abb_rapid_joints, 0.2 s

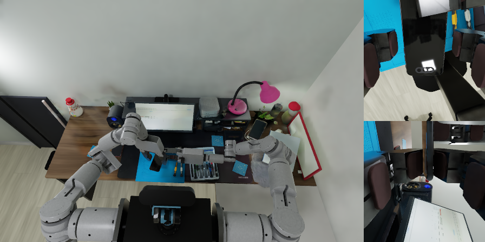R joints -18 77 122 62 -115 -66 -73, 453 112 146, 8 100 -4, 2 4 100, 16. L joints -145 -95 143 -111 -61 126 -76, 405 117 159, -1 -14 -99, -31 -94 14, 94. Camera -104 -39 1334, 57 1 -82, 3 -100 1
T_ROB_R: MoveAbsJ [-18.3,76.8,122.1,61.7,-114.7,-65.6,-73.5], vmax, fine, tool0;
T_ROB_R: g_MoveTo 16.0;
T_ROB_L: MoveAbsJ [-144.8,-95.0,143.0,-110.7,-61.1,125.9,-75.6], vmax, fine, tool0;
T_ROB_L: g_MoveTo 93.5;

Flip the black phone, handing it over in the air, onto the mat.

T_ROB_R: MoveAbsJ [-18.5,76.5,122.2,62.1,-114.3,-65.4,-74.2], vmax, fine, tool0;
T_ROB_R: g_MoveTo 15.7;
T_ROB_L: MoveAbsJ [-144.5,-94.9,143.2,-110.7,-60.7,125.7,-75.5], vmax, fine, tool0;
T_ROB_L: g_MoveTo 96.9;
